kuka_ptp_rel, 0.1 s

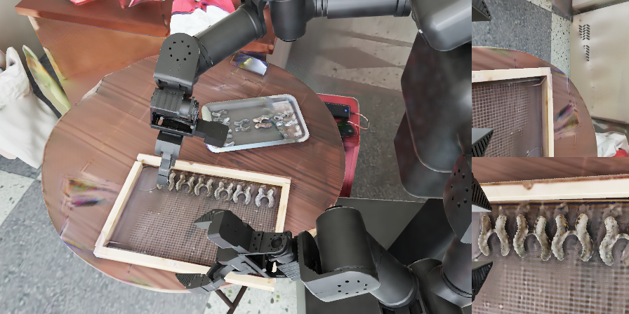R joints -82 -8 97 -43 29 -42 63, 576 -23 51, 22 -2 -98, 7 100 0, 57. L joints 3 8 5 -146 -1 82 -17, 480 222 133, 80 -14 -59, -17 -99 2, 108. Camera 347 520 846, 5 -61 -79, -100 -8 0

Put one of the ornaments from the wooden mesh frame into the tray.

R: PTP_REL {A1 0.20, A2 0.25, A3 0.15, A4 0.45, A5 0.23, A6 -0.03, A7 -0.46}
R: GRIP(67.7)
